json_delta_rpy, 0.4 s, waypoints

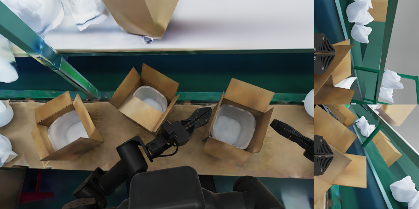R 213 -428 269, 76 56 -33, 22 -70 -68, 2. L 303 -204 256, 46 -88 -10, -87 -47 13, 2. Camera 150 -30 1043, 26 2 -96, -16 -99 -6

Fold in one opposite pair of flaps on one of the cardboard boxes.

{"right": {"position": {"x": -3.9, "y": 3.0, "z": -8.9}, "rotation": {"roll": 0.1, "pitch": 1.3, "yaw": 1.1}}, "left": {"position": {"x": 0.9, "y": -3.3, "z": -2.1}, "rotation": {"roll": -0.1, "pitch": 0.0, "yaw": 0.2}, "grip": 0.01}}
